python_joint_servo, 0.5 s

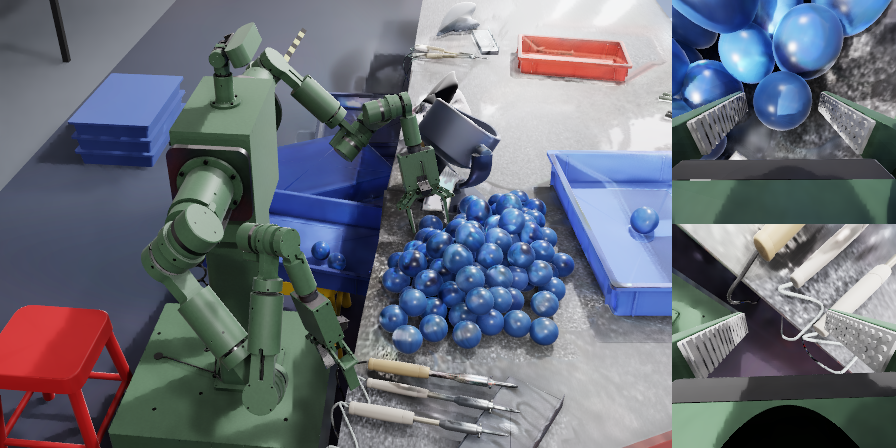R joints 137 -68 67 137 56 -145 -158, 314 -444 38, 30 -2 -95, 61 -77 21, 85. L joints -137 -91 145 -101 -35 106 7, 496 128 30, 26 -24 -94, -95 -26 -19, 84. Camera 410 -1499 1141, -9 82 -56, 99 10 0
right.servo_j([2.386, -1.181, 1.176, 2.395, 0.983, -2.535, -2.761])
right.gripper.move(0.085)
left.servo_j([-2.395, -1.589, 2.528, -1.768, -0.608, 1.847, 0.116])
left.gripper.move(0.084)

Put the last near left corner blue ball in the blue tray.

left.servo_j([-2.394, -1.590, 2.527, -1.774, -0.609, 1.851, 0.113])
left.gripper.move(0.062)
